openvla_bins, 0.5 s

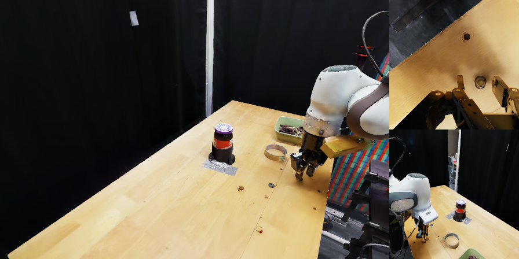R 363 149 658, 1 87 49, -95 15 -26, 42. Camera 484, -1 -87 -50

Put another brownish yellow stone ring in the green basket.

128 130 129 128 128 128 121
